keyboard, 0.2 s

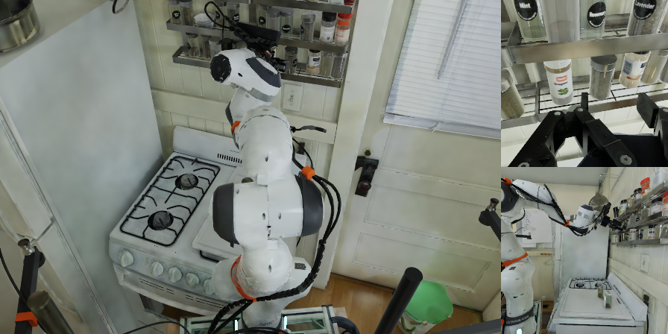R 84 623 1173, 46 35 82, 87 0 -49, 58. Camera 1236, 0 68 73, 100 0 0

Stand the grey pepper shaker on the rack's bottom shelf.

-
